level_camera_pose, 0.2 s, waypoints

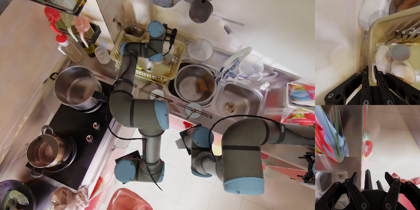R 738 947 -82, -4 100 -2, -31 -3 -95, 88. L 46 979 722, 20 86 47, -25 50 -82, 20. Camera 1171, 0 97 26, 100 0 0
R684737229496600498469497405088 L512745431520586547475550418020

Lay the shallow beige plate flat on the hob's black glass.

L512747432520586547475551418021
